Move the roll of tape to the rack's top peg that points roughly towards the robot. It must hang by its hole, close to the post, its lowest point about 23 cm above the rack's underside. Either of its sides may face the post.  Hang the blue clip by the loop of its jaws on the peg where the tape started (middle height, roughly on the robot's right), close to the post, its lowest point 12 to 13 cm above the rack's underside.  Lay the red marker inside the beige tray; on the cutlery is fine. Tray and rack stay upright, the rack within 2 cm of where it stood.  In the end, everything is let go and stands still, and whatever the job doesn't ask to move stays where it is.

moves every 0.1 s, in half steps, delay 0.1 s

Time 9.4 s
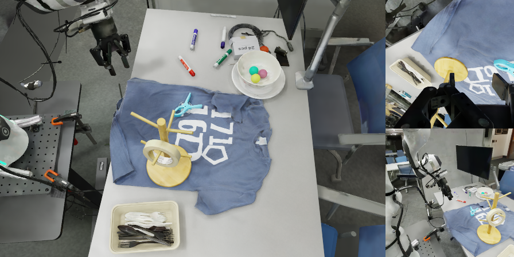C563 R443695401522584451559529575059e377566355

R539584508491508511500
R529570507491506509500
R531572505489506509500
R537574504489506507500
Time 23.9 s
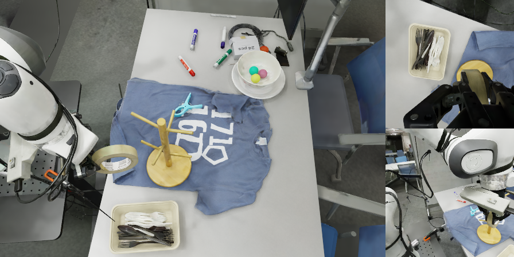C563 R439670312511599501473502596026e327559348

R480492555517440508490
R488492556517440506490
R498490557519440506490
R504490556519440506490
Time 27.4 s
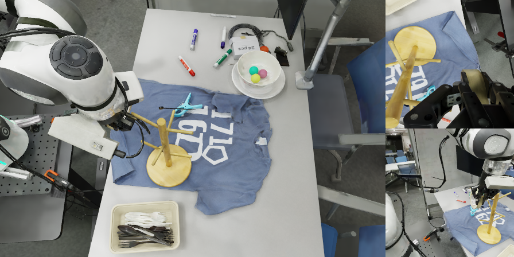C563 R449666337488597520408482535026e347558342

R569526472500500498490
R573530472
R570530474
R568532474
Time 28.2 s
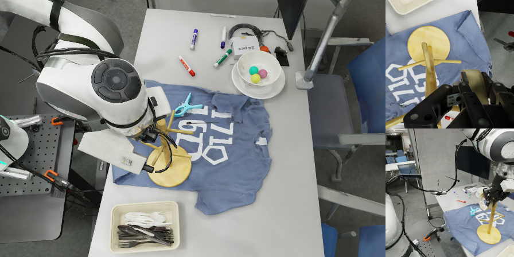C563 R463672332487597520408481535026e362560343

R531526486
R527526487
R525526487
R525526487
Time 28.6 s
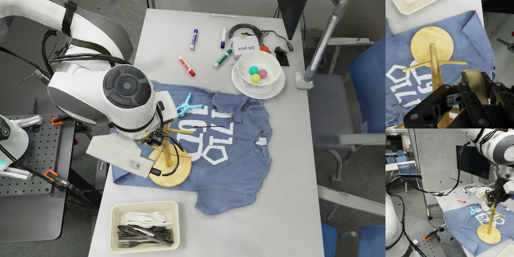C563 R465674331487597520408481534026e366561344

R523524487
R519520490
R515516490
R513512490
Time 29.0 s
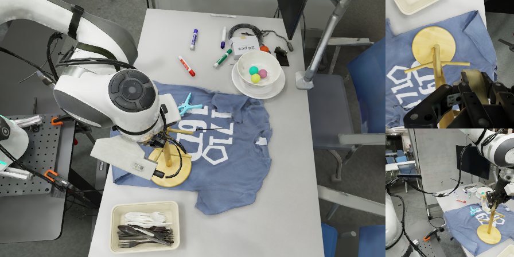C563 R467676331487597520408480534026e368561344

R513510492
R513510492
R509510493
R506508495
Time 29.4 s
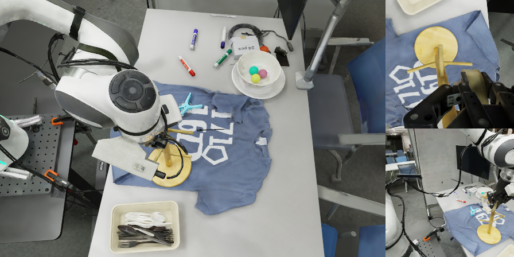C563 R468677330489597520408482535026e369562344

R502506498
hold
hold
R496500504
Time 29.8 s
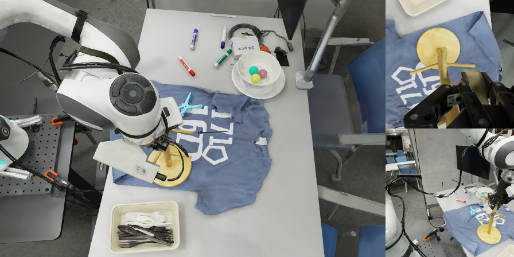C563 R468677329489597519408483535026e369562344

R496500502
R496500502
R496500502
R496500502
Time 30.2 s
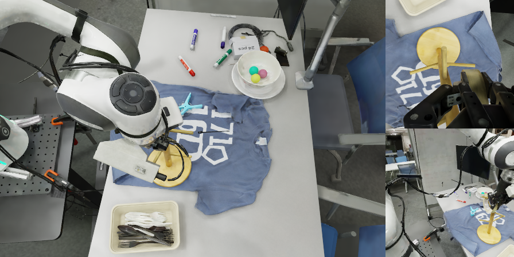C563 R469677329489597519408483535026e369562344

R496500502
hold
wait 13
R500498500500500500527
R500498500500500500527
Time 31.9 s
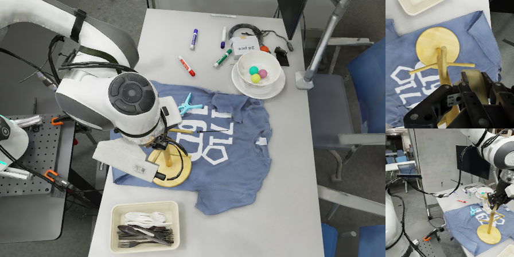C563 R468678330489597520408483535026e369562344

R500498500500500500526
R502498498500500500518
R502498498500500500509
hold
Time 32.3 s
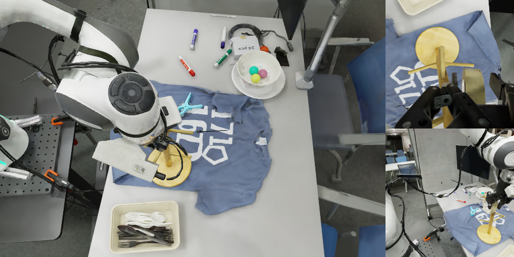C563 R468678330489597520408483535053e369562344

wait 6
R487496471500500500506
R472492447500500500506
R464488432
R437486455496502502500
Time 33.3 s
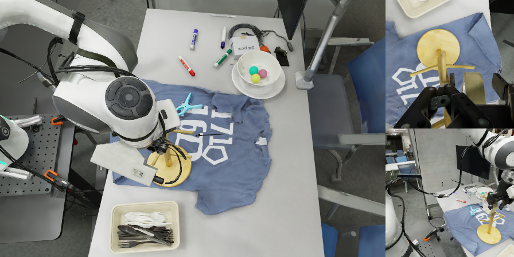C563 R467677325490597520408483536059e367561343

R414484490493502505500
R404484521493502505500
R398482542491506505500
R397482550489508505500
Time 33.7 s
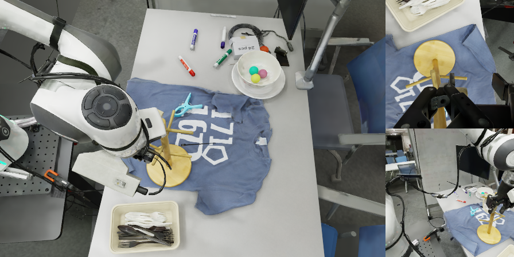C563 R457675323489598518409483537059e359559342

R395482554488510503500
R420488543490508503500
R423492547490508501500
R423496551488510501500
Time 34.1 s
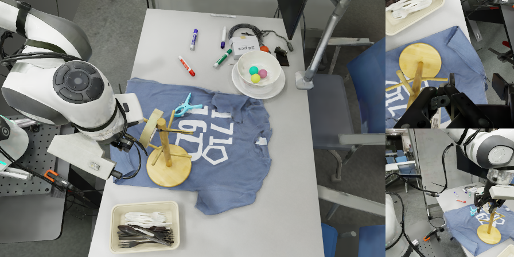C563 R445673329488598515410483541059e346558342

R425500553486510504500
R431506564486512504500
R438512573484512502500
R449514564486510502500
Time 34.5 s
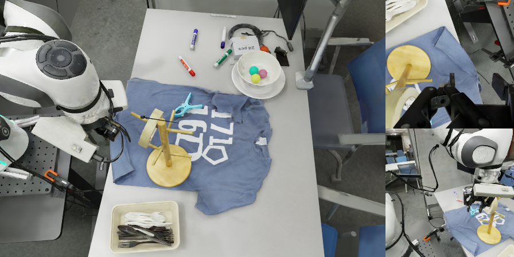C563 R436674338486598511413482545059e337558343

R463522569484510502500
R478530573486512500500
R486534572486512500500
R497540577486510502500
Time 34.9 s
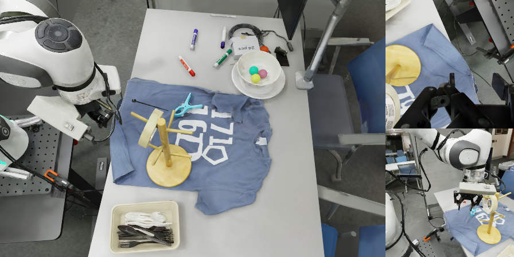C563 R431677349485599506415484550059e333558344

R505544580486510502500
R513550583488512503500
R513542563490510503500
R519548564493510505500
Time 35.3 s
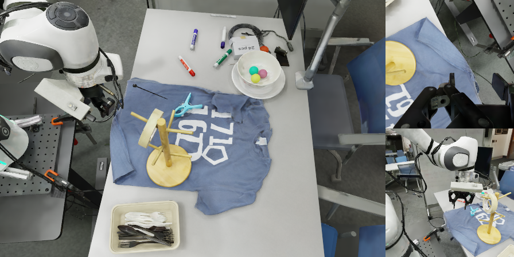C563 R431682360485599500416487553059e337558346

R528548569493512505500
R537550576491512505500
R548554583491514505500
R558558584489514505500
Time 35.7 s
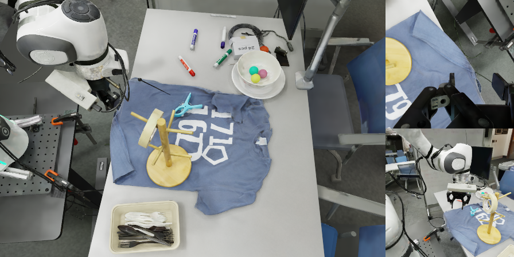C563 R432688367484599498418488556059e344558348

R559558576489512505500
R568562569489512507500
R577564562487512508500
R579562555487512506500
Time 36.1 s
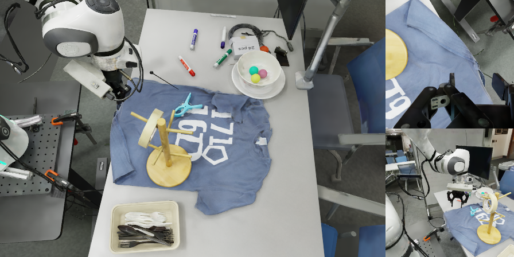C563 R439695378482598494422489561059e359560353

R588562548487510506500
R592564546487510506500
R595564542487510506500
R597564537485510506500
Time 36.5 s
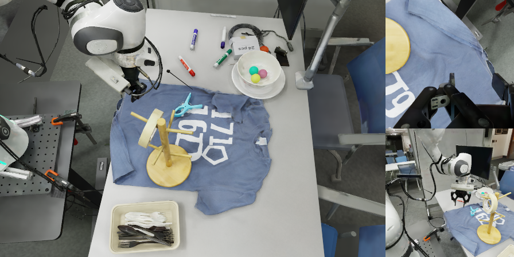C563 R450702384480598492425490565059e374564357

R599564535485510506500
R596564531483512508500
R573550522485510508500
R572550518483508508500
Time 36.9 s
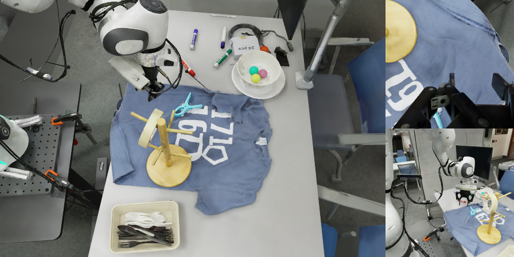C563 R463709389479597489427492568059e387572361

R576550518483508508500
R585554519481510508500
R568546514485508508500
R572552516483508508500
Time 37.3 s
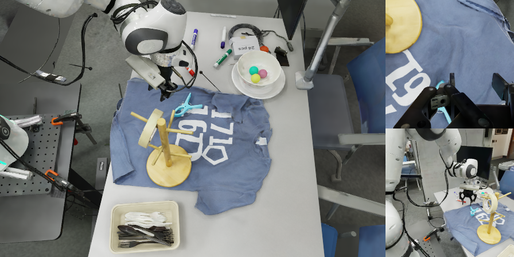C563 R472714392477596487430493571059e397580364

R576556516483510508500
R584558517481510508500
R568550514483508506500
R568560512481508506500
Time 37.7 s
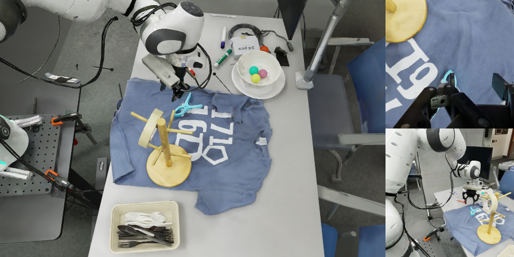C563 R482719395475595484432494573059e405590368

R566566511481508506500
R568568510481508506500
R553558506482506504500
R530560499484504504500
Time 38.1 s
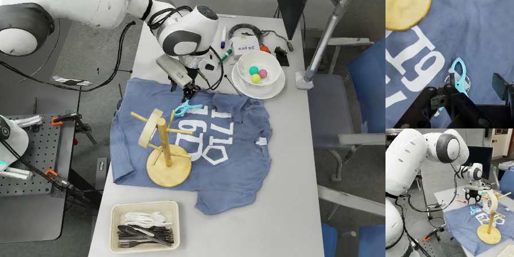C563 R491726397473594482434495575059e411601371

R511558491486504504500
R498554486486504504500
R494548485488502503500
R494544487488502501500
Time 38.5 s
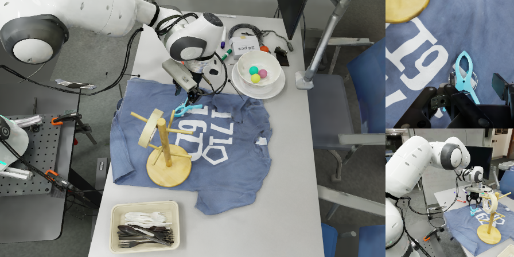C563 R492732396471594481435496576059e414607372

R497540488490502501500
R499538490490502499500
R501538490490502499500
R501538490490502497500
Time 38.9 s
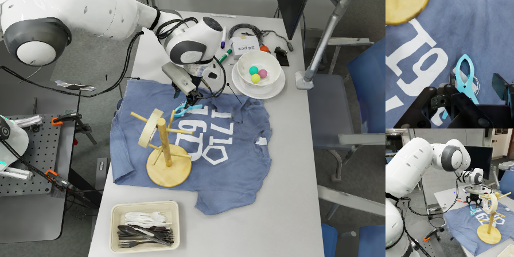C563 R490735396470593480435495576059e415609372

R501538490490502497500
R503534492492502497500
R503528492492500497500
R503524494492500497500
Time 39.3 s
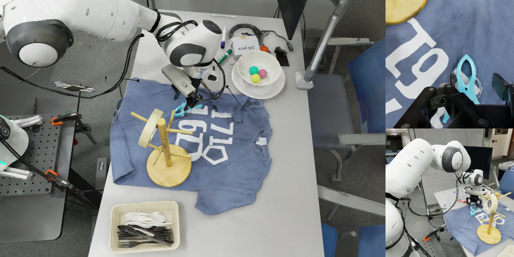C563 R490737395470593480436496576059e415610372

R501520494492500499500
R501520494492500499500
R501520494492500499500
R501518494492502499500
R502514498494502499500
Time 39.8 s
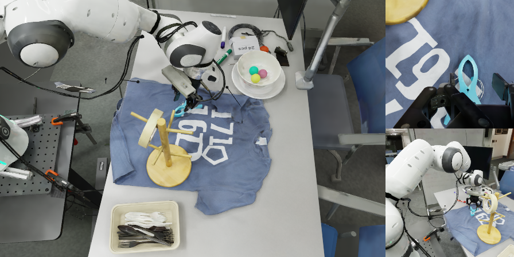C563 R490739394471593478436498576059e416611373

R502508500
hold
hold
R500494498
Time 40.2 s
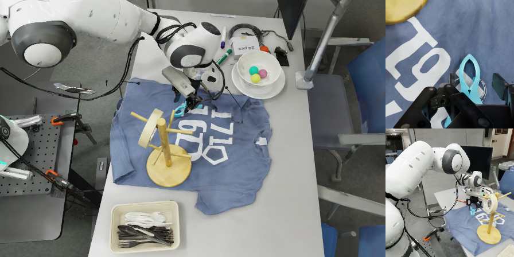C563 R491740395471593477436499577059e416612374

R498496498
R496496498
R496498498
R496498498
R496498498
R496498498
R496498498
R496498498
R496498498
R496498498
R496498498
R496498500
R496498500
R496498500
R496498502
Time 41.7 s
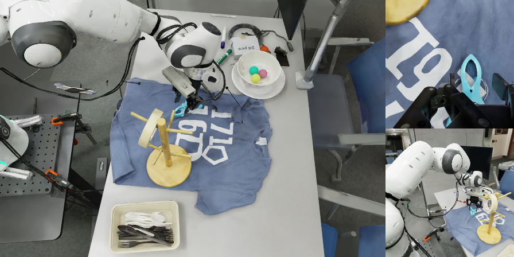C563 R491740394471593476436500577059e416612374

R492510497
R487518495500502502500
R485526492
R487528493502504500500
R491526495
R496528498
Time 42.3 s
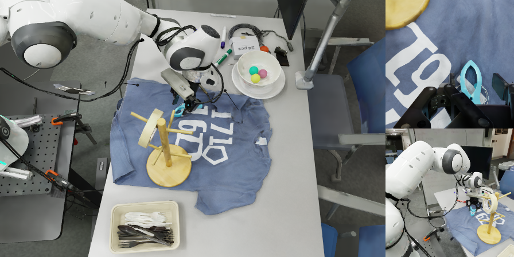C563 R488742392469592476437499577059e416612373

R500530502504504496500
R500532504504504496500
R503528506504504496500
R505526507504502496500
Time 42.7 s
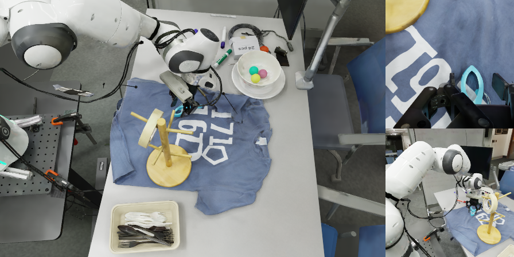C563 R487744391468592476437498578059e416613373

R507526507503502494500
R507522507503502494500
R507520507503502494500
R509518507504502496500
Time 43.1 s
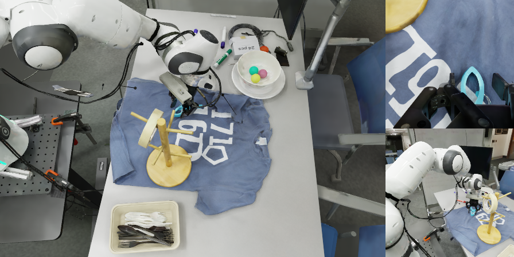C563 R487745391468592476437498578059e416613373

R509516507503502494500
R509516509503502494460
R509516509503502494460
R507514505502502496460
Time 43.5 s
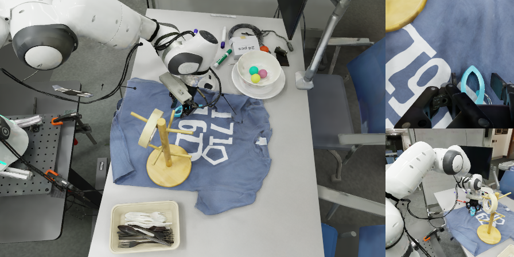C563 R487746391469592477437499578045e416613373

R502510504502502498460
R502506504500502500465
R502504504500502500468
R502504504500500500468
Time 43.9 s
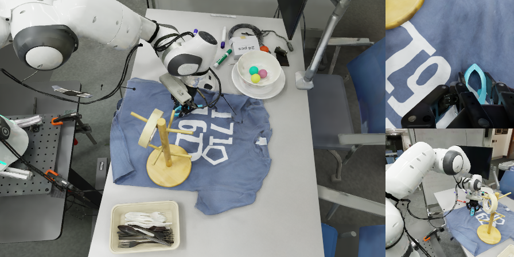C563 R487746392470592477438499578033e417613373

R502504502502500500468
R502504502
R502504502
R500504502
R500504502
R500504502
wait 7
R509462509502506504490
R518422518505514507490
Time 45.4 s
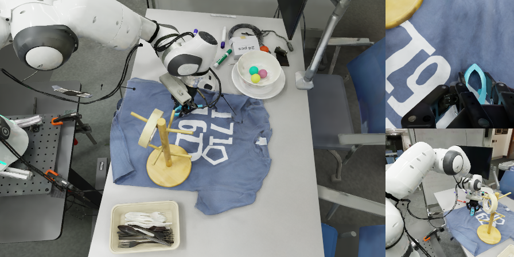C563 R488746392470593478439499579033e417613373

R491384513510524515490
R460354503510532521490
R424338488513536527490
R428370484508526521490
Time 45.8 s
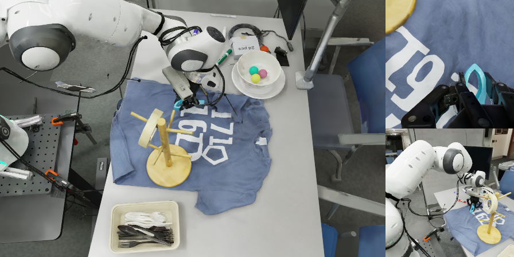C563 R488734395462592489450490586033e416609370

R407370478509528523490
R389368478509530525490
R401394483504524522490
R395380478506526521490
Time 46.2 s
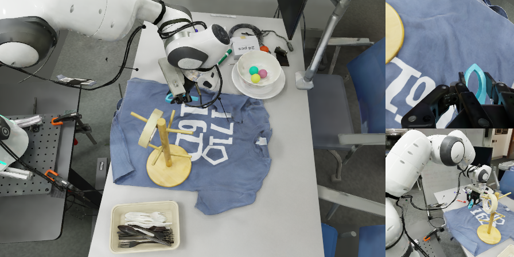C563 R479720394453588501465480591033e412598364

R387366479509530523490
R401388481506524519490
R395376478506526521490
R387366479509530523490
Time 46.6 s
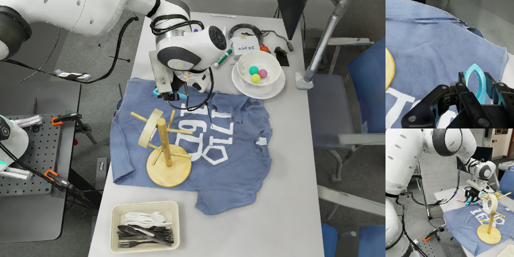C563 R470708392447584513479473594033e406588359

R401390483506522519490
R395378480508526519490
R387368481511530523490
R402392485508524519490
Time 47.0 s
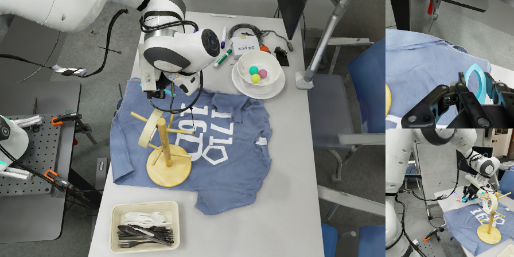C563 R459694391443578525495466594033e398579355

R395380482508526519490
R387372481508528521490
R404394487506522519490
R397382481508526519490
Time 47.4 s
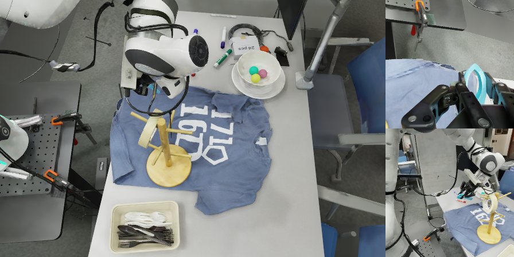C563 R449681389441571538511461591033e388571351

R391374480510530521490
R407396482508524517490
R401386477510526519490
R398378469510530521490
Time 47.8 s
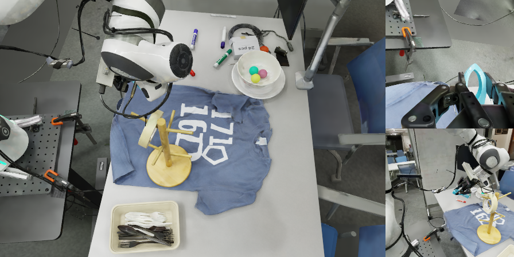C563 R440668387441564549526458587033e377565348

R391366460513536525490
R412392466510528519490
R414392453512530519490
R415392445512532521490
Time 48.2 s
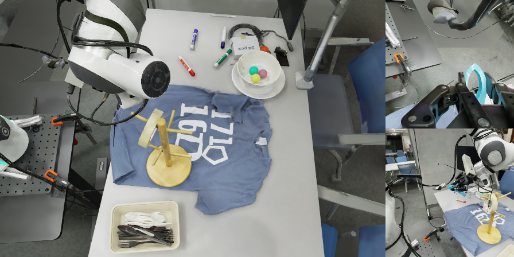C563 R431655381444556562543456579033e366561345

R417386425515536524490
R421382404517538526490
R435394403517538524490
R447408409517534522490
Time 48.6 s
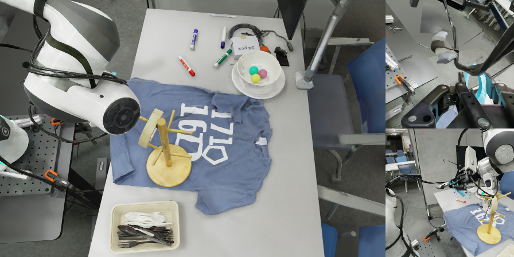C563 R424642367452545575562457566033e357559343

R457424426514528521490
R472442431516528520490
R486454429517528522490
R491462443514522521490
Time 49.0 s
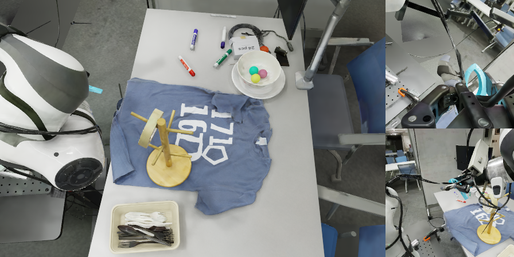C563 R422636355463537585575458551033e354559340

R507478441517524522490
R523490439517524524490
R526494445517520522490
R534506446517518522490
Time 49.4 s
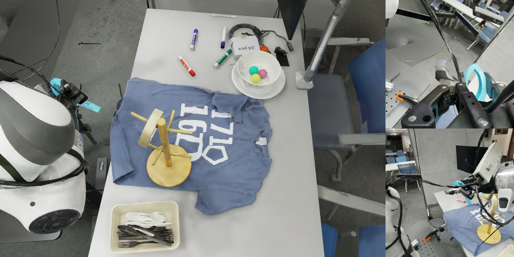C563 R425638346474530592585462537033e358560336

R542514447516518520490
R550520448517518522490
R536508460514512517490
R538512460514512517490
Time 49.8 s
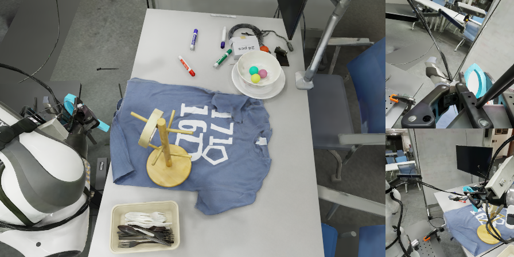C563 R432644339483523596591467524033e367563331

R544514459514514517490
R551520454514518519490
R540512459512514515490
R543518457512514515490
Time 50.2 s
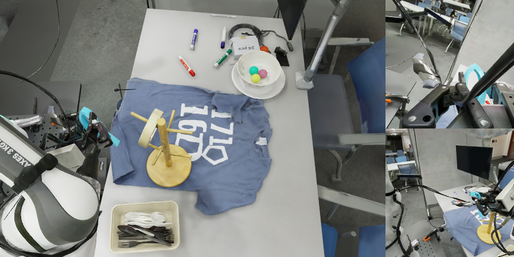C563 R439651334491517598595472513033e376568326

R547522454512514517490
R555526452514518517490
R544518459512514515490
R545524457512514515490
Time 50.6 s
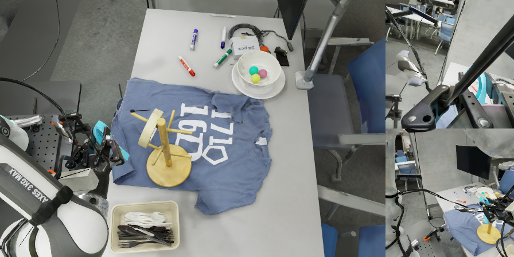C563 R446657328501512599597477502033e383573321

R549526454512516515490
R559530451512518517490
R546520459512512513490
R548524458512514515490
